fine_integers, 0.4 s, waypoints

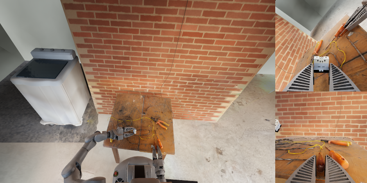R 422 -154 21, 100 6 -4, 6 -100 0, 22. L 540 59 113, 35 -86 -37, -65 6 -76, 40. Camera -93 46 1293, 70 -2 -71, -1 -100 2
42250,-15386,2109,-22376,-592,-21430,2242,54042,5918,11330,11935,-21899,16859,3959

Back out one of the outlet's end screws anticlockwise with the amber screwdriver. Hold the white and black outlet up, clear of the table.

42401,-15521,1775,-22365,-557,-21466,1206,54056,5915,11331,11927,-21908,16851,2923
